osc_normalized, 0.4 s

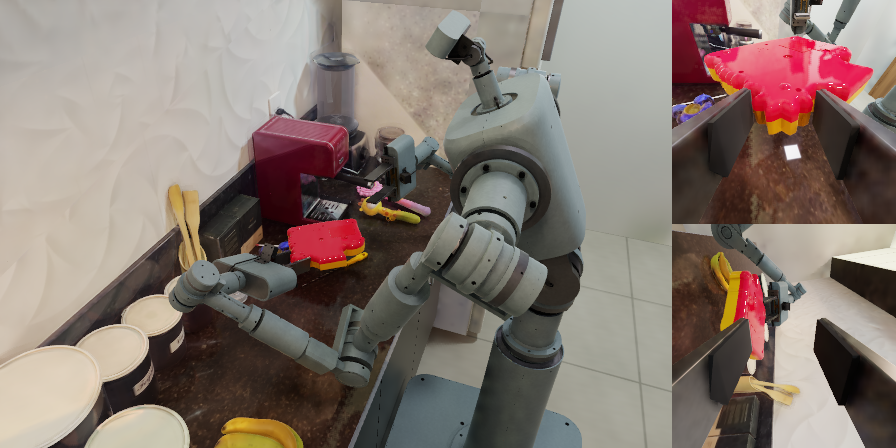R 302 -69 292, 24 97 0, 13 -3 99, 52. L 393 185 227, -26 -91 -33, -97 23 12, 48. Camera -27 995 948, 31 -77 -56, -93 -37 0

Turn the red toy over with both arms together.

[0.000, 0.000, 0.000, 0.000, 0.000, 0.000, -0.14, -0.083, -0.073, 0.334, 0.032, 0.040, -0.017, 0.95]
